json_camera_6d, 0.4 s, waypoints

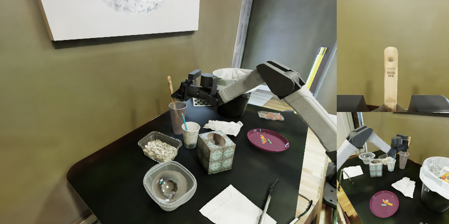R 30 -88 866, -85 -25 46, 53 -41 75, 17. Camera 546, -3 -89 -46
{"arm": {"position": [0.030, -0.088, 0.866], "rotation": [0.002, -0.878, -0.478, 0.526, -0.406, 0.747], "gripper": 0.017}}

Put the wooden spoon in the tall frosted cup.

{"arm": {"position": [0.030, -0.081, 0.870], "rotation": [0.001, -0.881, -0.473, 0.546, -0.396, 0.738], "gripper": 0.000}}
